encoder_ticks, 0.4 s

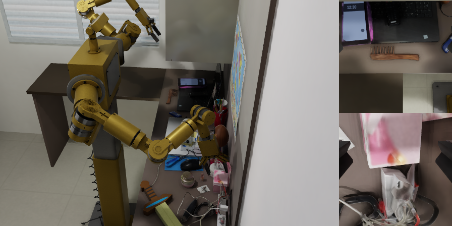R joints -26 58 46 -75 44 98 -47, 601 -307 118, 32 -1 -95, 94 -6 32, 77. L joints 36 -90 -47 -115 23 -73 -155, 205 561 450, 58 2 -81, 1 -100 -2, 91. Camera 485 -1560 1322, -8 82 -56, 100 10 0
1753,2711,2566,1197,2552,3167,1512,77,2459,1027,1516,737,2311,1218,285,91

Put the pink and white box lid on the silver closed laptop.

1737,2711,2563,1216,2548,3136,1490,80,2459,1027,1516,737,2311,1218,285,91
